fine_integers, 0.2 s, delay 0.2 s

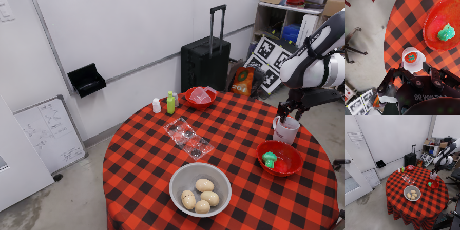R 511 -336 108, 0 0 -100, 45 89 0, 67. Camera 288 468 721, 60 -50 -63, -67 -74 -4
51072,-33576,10771,7233,30542,62,6671

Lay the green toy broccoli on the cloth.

48729,-29215,12834,8336,29315,1377,6713
